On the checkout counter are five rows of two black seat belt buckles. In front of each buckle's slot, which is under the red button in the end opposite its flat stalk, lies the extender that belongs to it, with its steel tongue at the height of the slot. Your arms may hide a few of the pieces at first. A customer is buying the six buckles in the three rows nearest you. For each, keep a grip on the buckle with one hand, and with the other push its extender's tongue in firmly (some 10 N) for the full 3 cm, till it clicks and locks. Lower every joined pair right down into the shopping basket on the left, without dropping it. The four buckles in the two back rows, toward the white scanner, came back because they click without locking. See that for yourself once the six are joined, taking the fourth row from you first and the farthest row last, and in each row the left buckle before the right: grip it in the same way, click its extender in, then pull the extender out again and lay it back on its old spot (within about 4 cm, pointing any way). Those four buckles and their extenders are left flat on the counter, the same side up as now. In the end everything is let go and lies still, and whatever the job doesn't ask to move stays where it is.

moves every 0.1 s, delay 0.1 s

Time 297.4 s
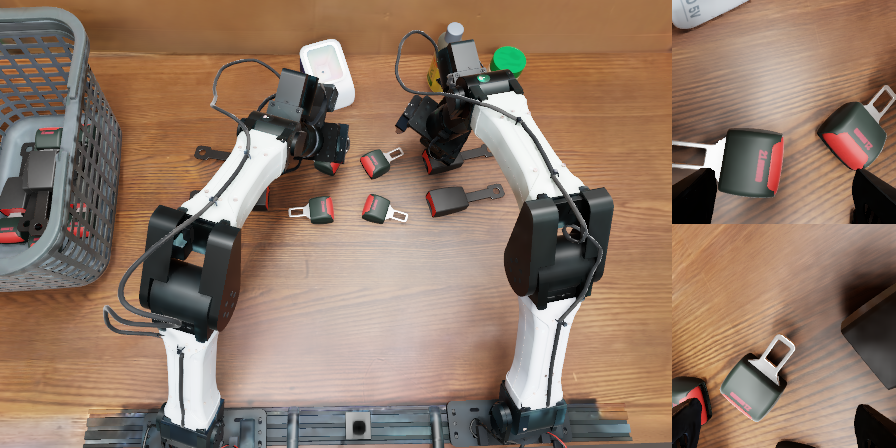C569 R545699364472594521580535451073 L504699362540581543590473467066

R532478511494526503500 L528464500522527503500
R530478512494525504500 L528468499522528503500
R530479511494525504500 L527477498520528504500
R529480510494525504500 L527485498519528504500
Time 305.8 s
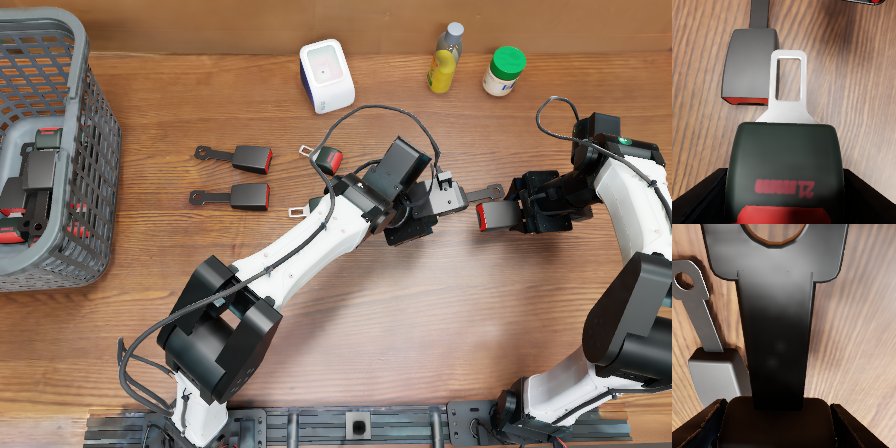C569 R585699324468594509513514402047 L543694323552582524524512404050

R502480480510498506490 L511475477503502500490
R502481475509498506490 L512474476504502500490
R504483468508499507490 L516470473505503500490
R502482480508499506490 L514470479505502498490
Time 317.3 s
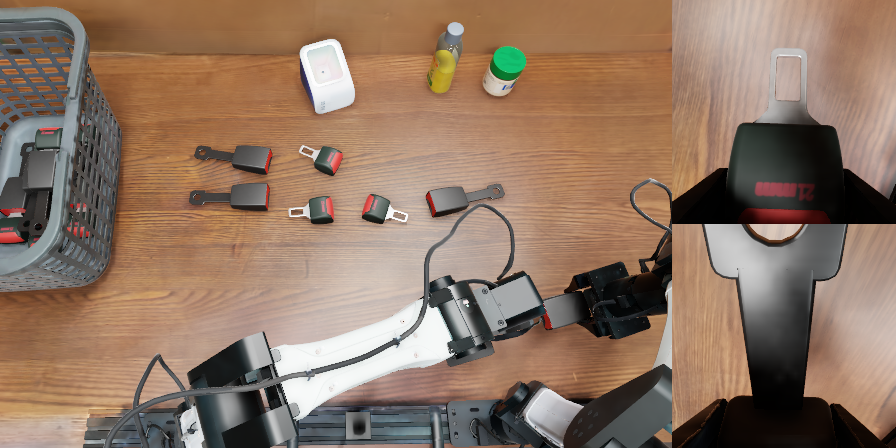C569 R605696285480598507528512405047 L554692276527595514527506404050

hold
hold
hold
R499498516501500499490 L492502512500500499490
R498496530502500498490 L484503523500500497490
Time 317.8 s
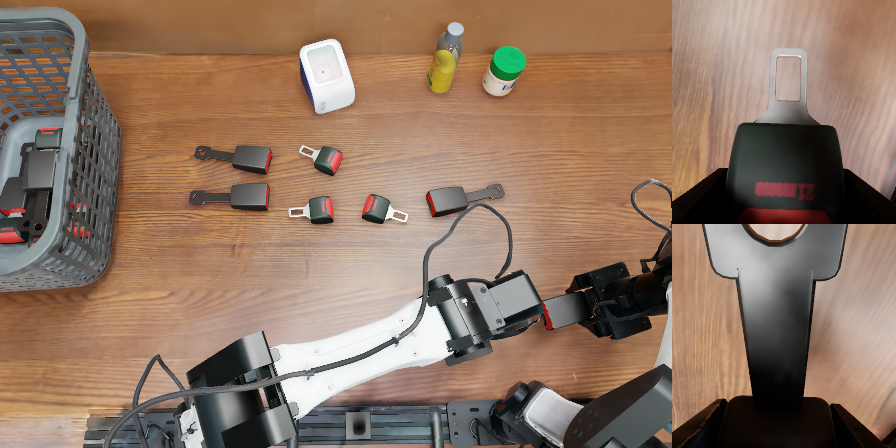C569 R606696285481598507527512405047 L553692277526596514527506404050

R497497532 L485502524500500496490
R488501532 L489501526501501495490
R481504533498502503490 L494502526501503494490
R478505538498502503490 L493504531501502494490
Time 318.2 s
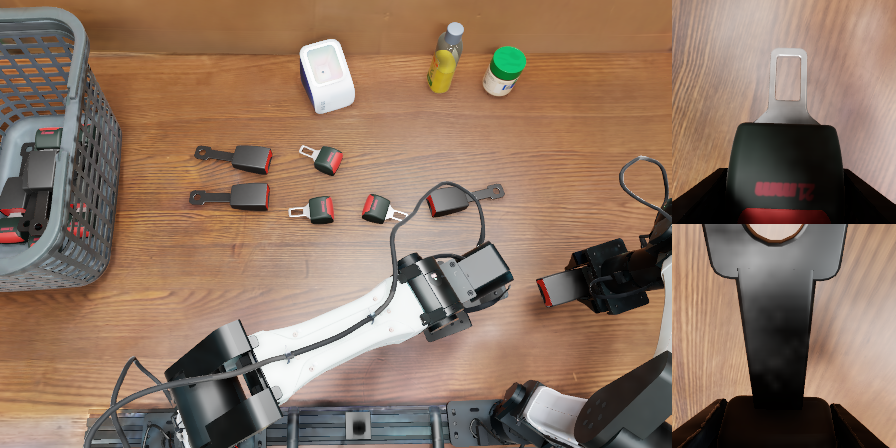C569 R605694295484598509529514405047 L547693287529594517532508406050

R483504528499503503490 L495503521500503495490
R482504527499504503490 L496506521500503495490
R480504531499503504490 L497509523500503495490
R476505539499502504490 L494512530500502495490
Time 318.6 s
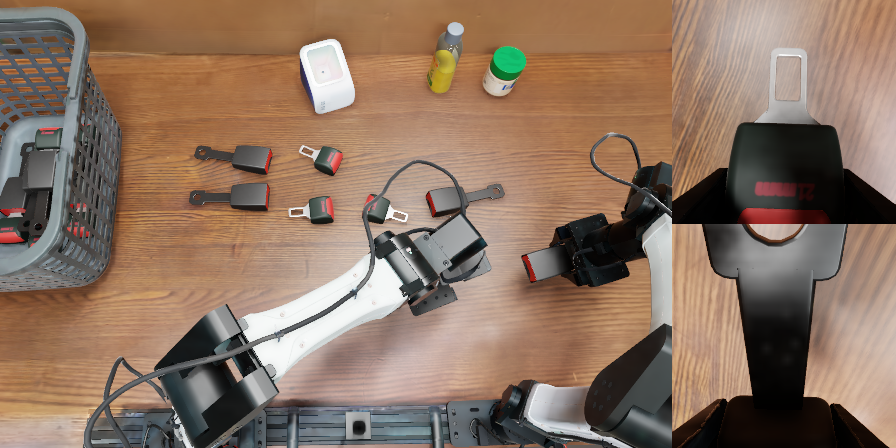C569 R601695306484598509528514405047 L544694297533592520535508407050

R481505528499502503490 L496511521499503497490
R480504527498502504490 L496514521498504497490
R478504530498502504490 L497518524498504496490
R474505537498502504490 L495521532498502495490
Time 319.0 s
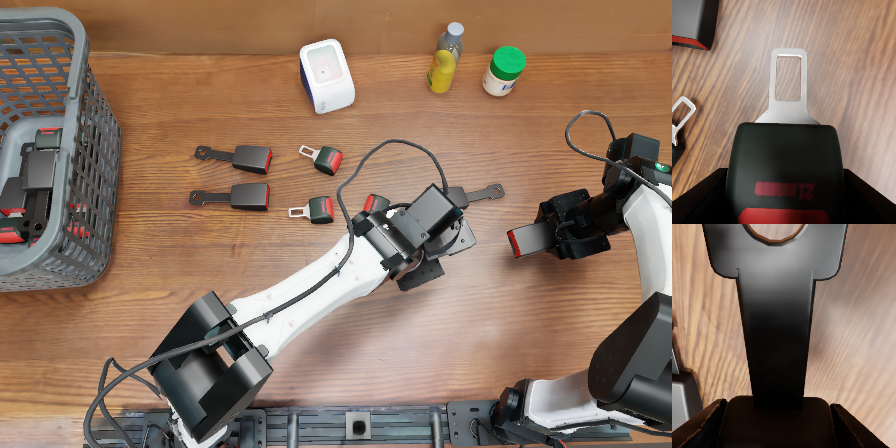C569 R596695317483598510528514405047 L540694307538590523537508408050

R479505524498502504490 L497523520497503498490
R480504522498502504490 L500518520498504497490
R480504524498502503490 L504510526500504495490
R475504530497501504490 L503506536502503493490
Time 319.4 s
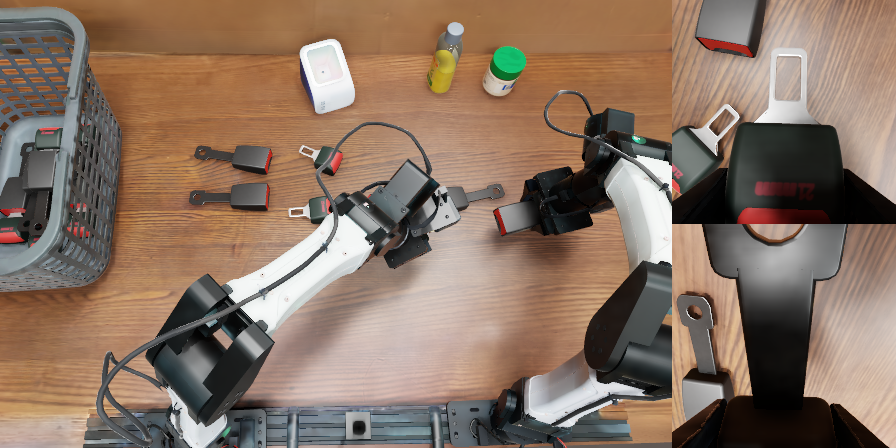C569 R592696326482598510526514405047 L537696317541588525539508408050

R479505519496500504490 L506504528501503494490
R479505521497501504490 L506503529502503493490
R477505525497501503490 L505504533502503492490
R473506534498500503490 L500507541502502492490
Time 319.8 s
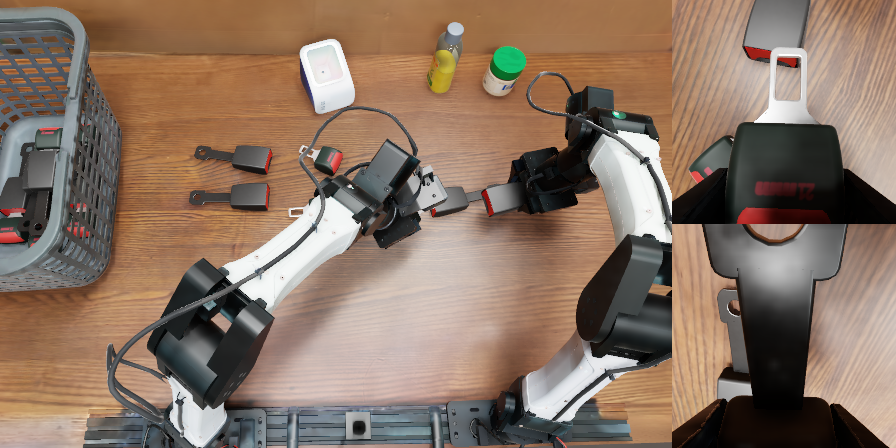C569 R587696335480598509526514404047 L534696326545585528542508409050

R477506525498500503490 L501508531500503494490
R477506523497501503490 L503508530501504494490
R477506526497501503490 L504507534502504492490
R473507535498500504490 L501507542502503491490
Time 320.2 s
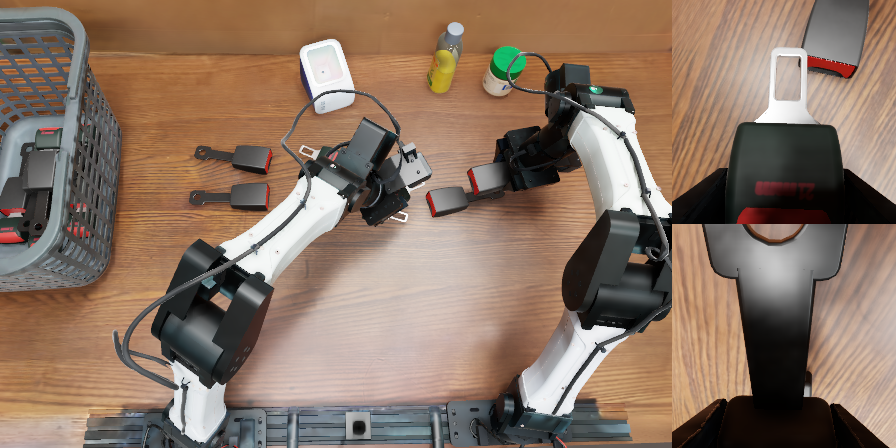C569 R582697346480598508526514404047 L531698337548582531544508411050

R477507524498500503490 L501508532501503493490
R476509522497500503490 L502509531501503493490
R475509525497501503490 L503509533502504492490
R473511534498500504490 L501511541503503491490
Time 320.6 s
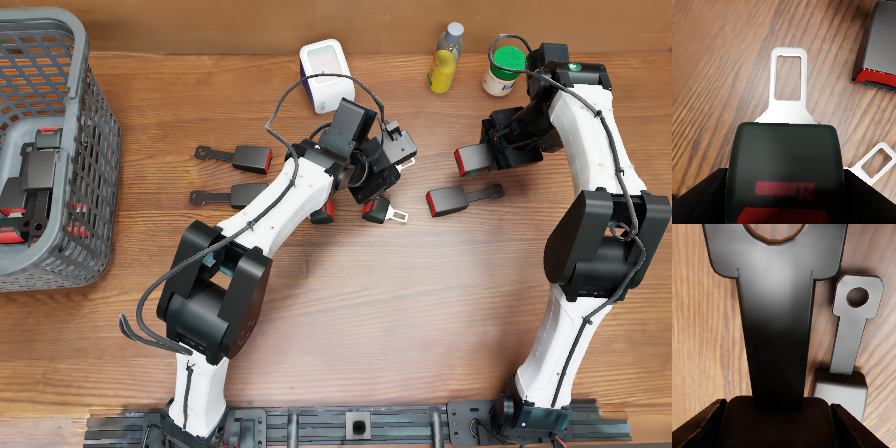C569 R577699356479597508525513404047 L527699348552579534547507412050

R476510523498500503490 L501512531502503493490
R477520517496500504490 L503520527501503494490
R477526515495500503490 L506526525500504494490
R479526513496500503490 L507526522500504495490
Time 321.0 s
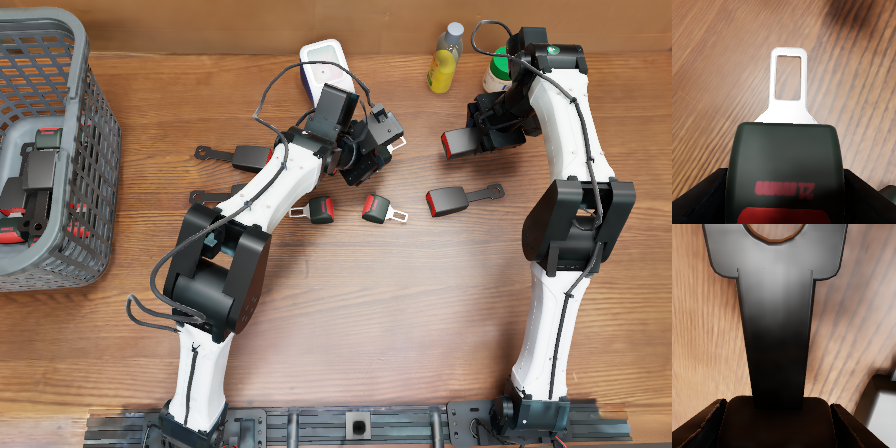C569 R573702366478597508525513404047 L524702358555575537549507413050

R482530502493500503490 L506530511497503497490
R485527493492500503490 L509527504497503498490
R488523492493500503490 L512523501497504498490
R489517492494499503490 L512518501498504498490
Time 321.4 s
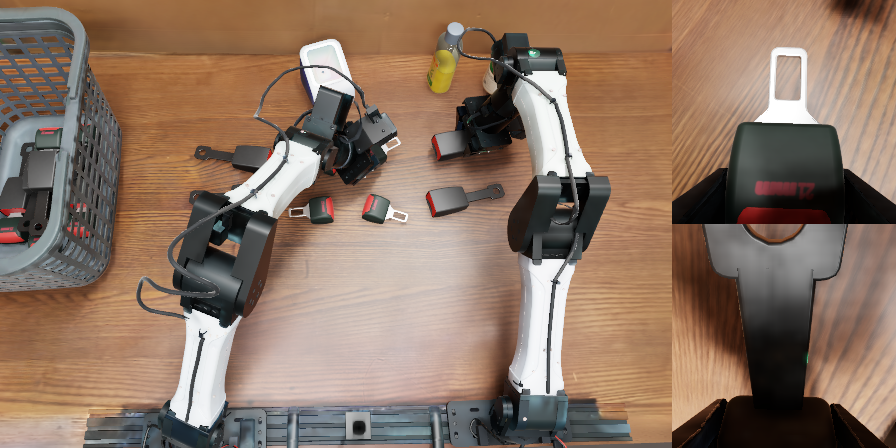C569 R570711368477597503524509403047 L522710361555576535550504414050

R488518491493499503490 L513518501498504498490
R488519491493499503490 L513517501498504498490
R489518491494499503490 L513518500498503498490
R489515492495499502490 L512518500498503498490
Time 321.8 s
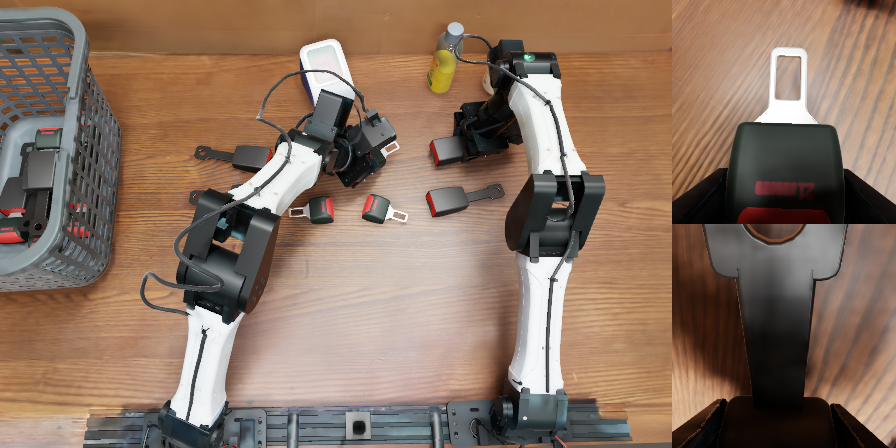C569 R570715368477597500524505403047 L522713361554577534550503413050

R489511492495499502490 L511515500498503498490
R489514490494499502490 L511517500498503499490
R489516491494499503490 L511518499497503499490
R489516490494499503490 L511519499497503499490
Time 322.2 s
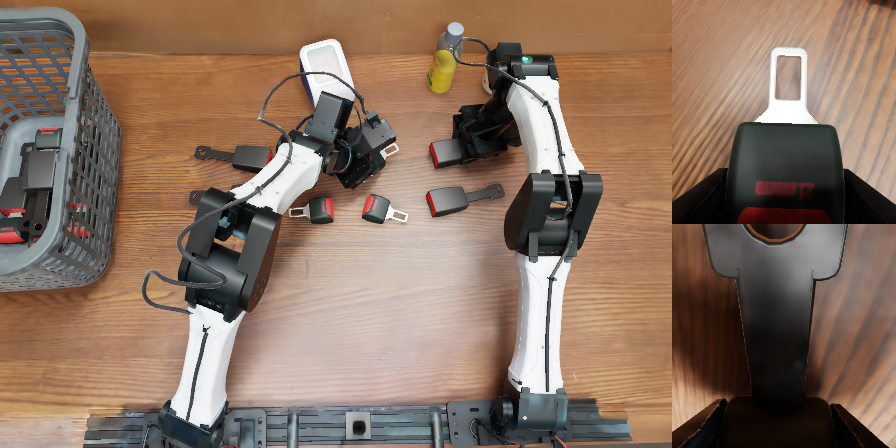C569 R570717367477597498524504403047 L522715361554578533550502413050

R488514491495499503490 L510517500498503499490
R489511491495499502490 L510514501498503498490
R489511490495499502490 L510512501499503498490
R489511491495499502490 L511512501499503498490
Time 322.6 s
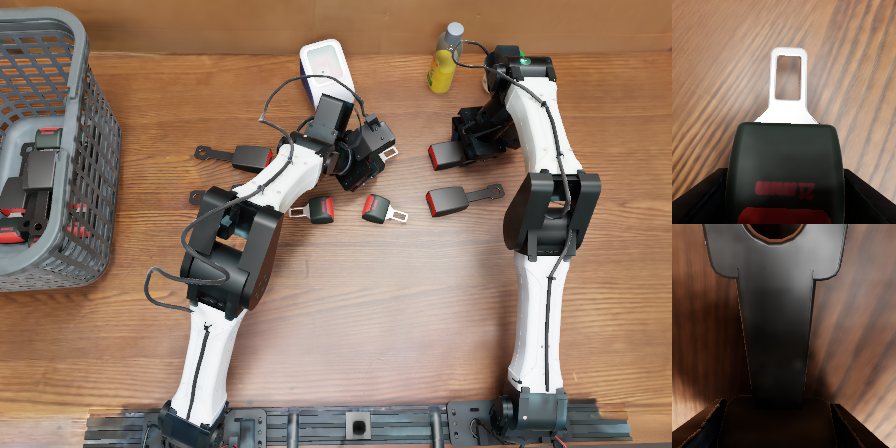C569 R570718367476597497524503403047 L522717360553578532550501413050

R489511490495499502490 L511511501499503498490
R489510490495499502490 L511511501499502498490
R489511490495499502490 L509509500499502498490
R490510491495499502490 L507508498
R493509492496499501490 L505508496
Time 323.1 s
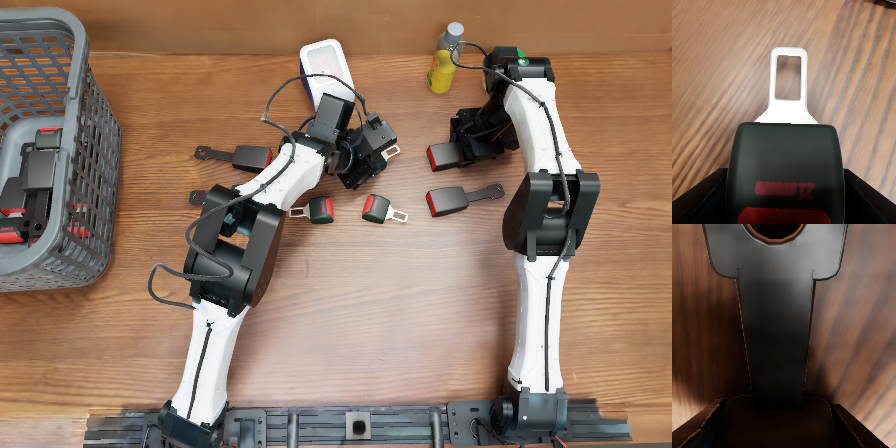C569 R569719366475597496524502403047 L524717362555577532549501413050

R496508495 L503508496
R497508495497500500490 L502508496
R497508494497500500490 L501508496
R497508495 L500508496
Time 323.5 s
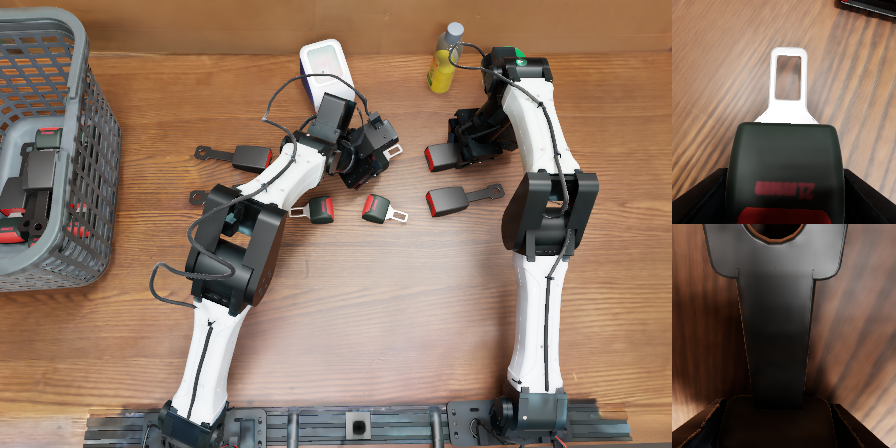C569 R568719366475597496524502403047 L525717362556577532549501413050

R497508494497499500490 L500508496
R497508494497499500490 L500508496
R497508494497499500490 L499508496
R500492497500499499490 L500489498501500500490
R502476501504499499490 L500470500505499499490
R502474502505499499522 L500468501505499499517
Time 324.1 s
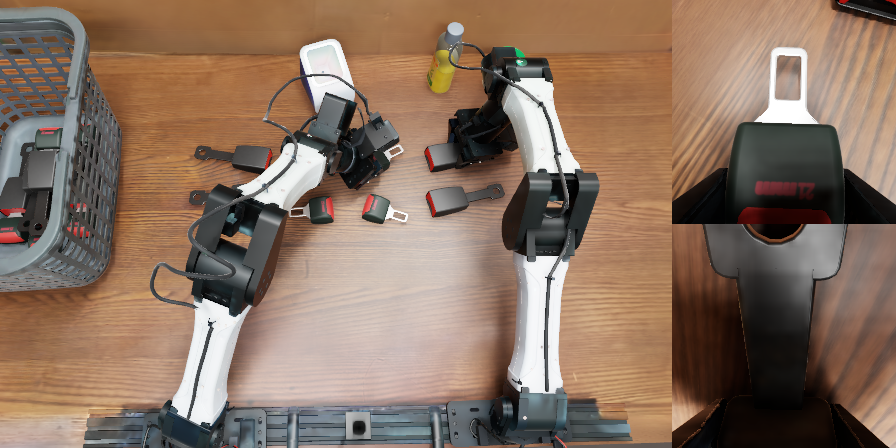C569 R568719366475597496524502403047 L525717362556576532548501412050

R501472502505499499522 L500466501505499499517
R502456506510500499515 L498451504508499497513
R505443510513500498500 L496436508511498496500
R509430508515500498500 L494422505512498496500
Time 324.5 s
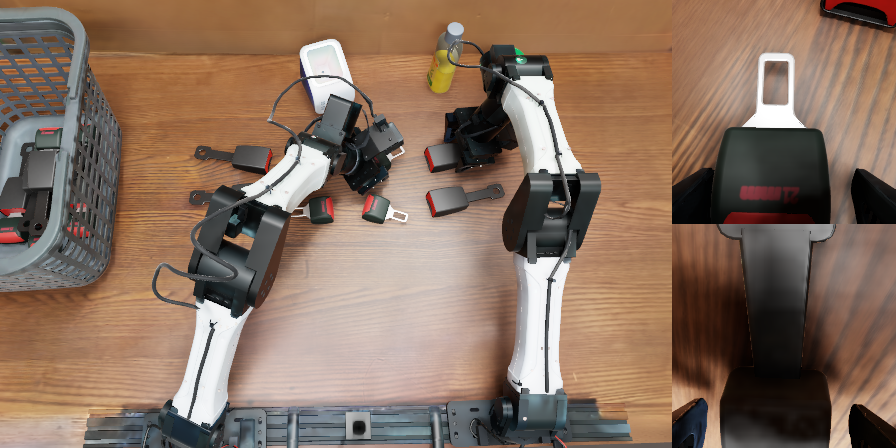C569 R567714365474596497525504403067 L527716361557576531547501412065

R512423507516501498500 L492417500511498496500
R516439495510501498500 L489432490507498498500
R519458488505500498500 L487451483503498499500
R519476482499500497500 L486467479500498501500
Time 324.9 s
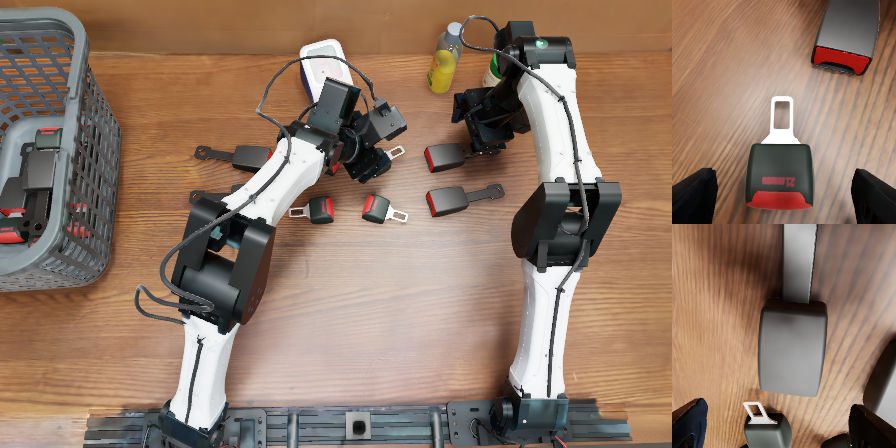C569 R566698365473596506525513404067 L526701360558573535547505412065

R520488481497500497500 L487473481499498501500
R521490487498501497500 L489472486
R520487489500500498500 L489469491503497499500
R518484491501500498500 L489468493503497499500
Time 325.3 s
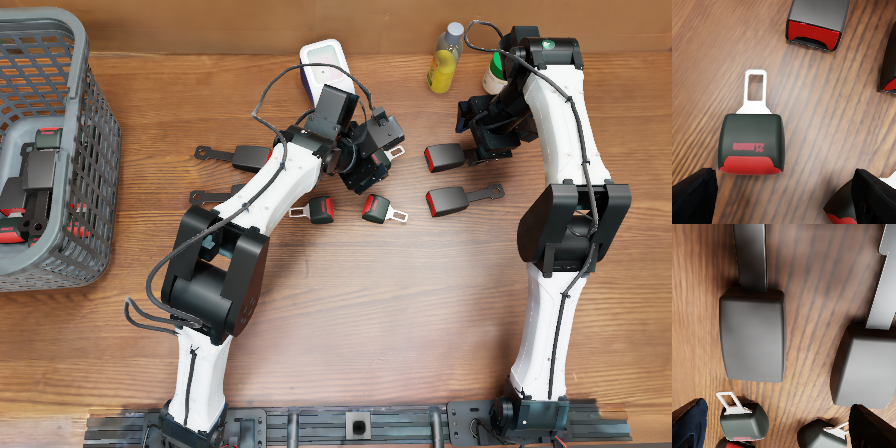C569 R568697359473596499525506403067 L524701353557576531547501411065

R516485491501500498500 L488469494502497499500
R515485492501501498500 L488470494502497499500
R515486492500501498500 L488470494503498499500
R516486492500501499500 L488470495503498499500
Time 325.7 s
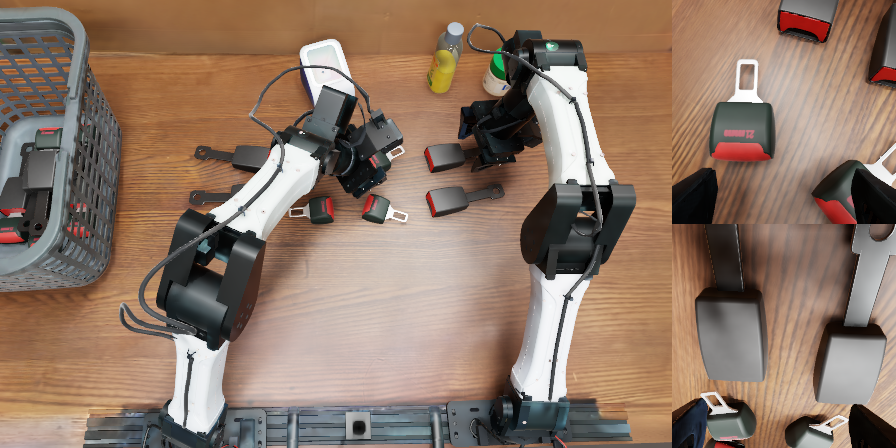C569 R569697355473596495525502403067 L523700351556578529547499412065

R516486495 L489470496503498498500
R515486498503500498500 L490470499504498498500
R514485499503500498500 L491471500504498498500
R513485500504500498500 L491471500505498498500
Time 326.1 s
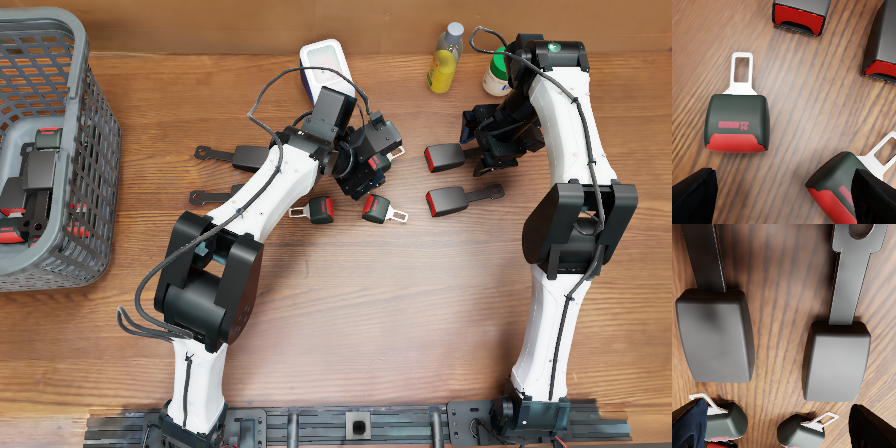C569 R569698354473596492525499403067 L523699349555579528547498412065

R513485502505500498500 L491470501505498498500
R513485503505500498500 L491471501505498498500
R512487502504500498500 L494473502505498498500
R508492502503500498500 L495481501503499498500
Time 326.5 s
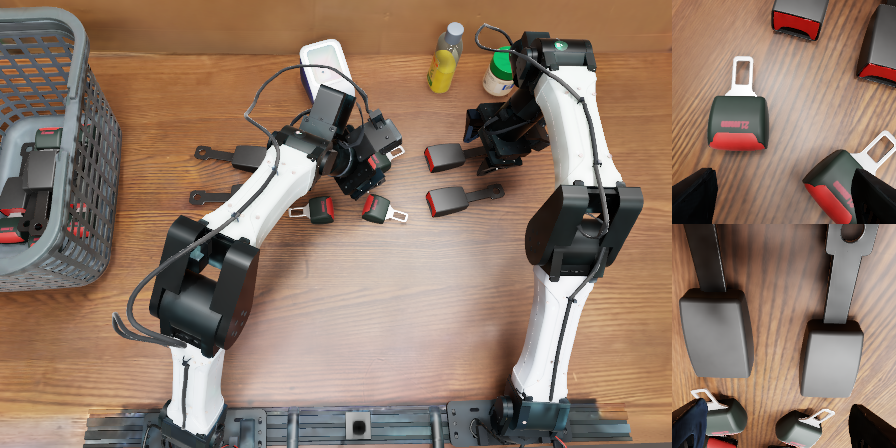C569 R571695353472596494525501403067 L522696349556578529547500412065

R504496502 L496492501
R502498501 L496500501
R502499501 L498502500
R501499501
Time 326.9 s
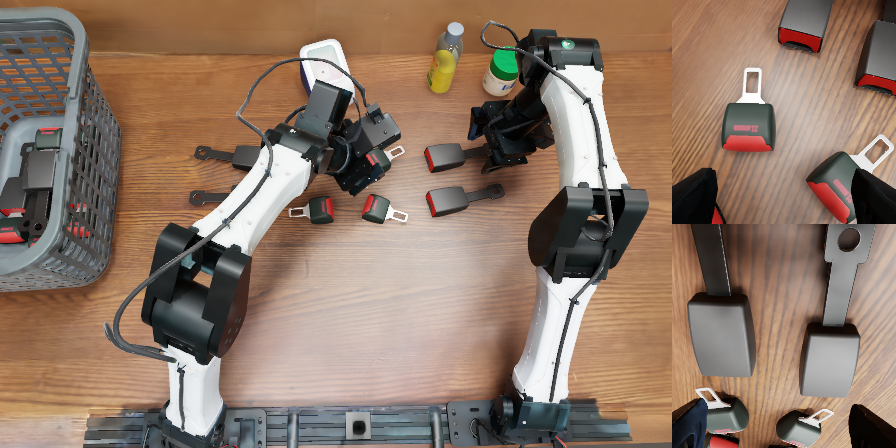C569 R572694353473596495525502403067 L521692349556576531547501412065

hold
hold
hold
hold
